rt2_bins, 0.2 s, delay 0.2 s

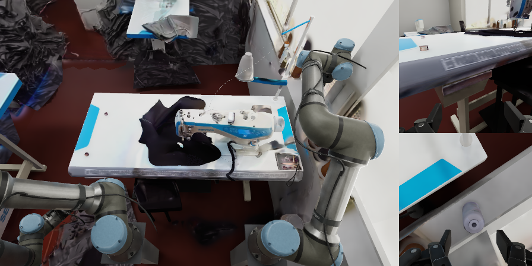R 740 -643 150, -1 0 -100, 86 -50 -1, 67. L 251 550 -55, 83 -49 -26, -51 -86 0, 88. Camera -128 -1 1083, 54 -1 -84, 1 -100 2

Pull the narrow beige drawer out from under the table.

0 128 128 128 128 128 128 61 140 125 126 128 128 128 0
